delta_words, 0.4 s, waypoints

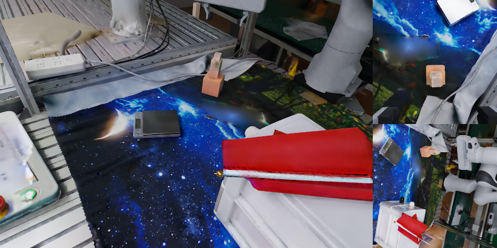R 123 209 696, 0 100 3, -92 -1 39, 77. Camera 453, 4 66 75, 100 -6 0

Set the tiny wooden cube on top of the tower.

R left 2 down 2 near 4 tipnear 1 cw 1 open 1
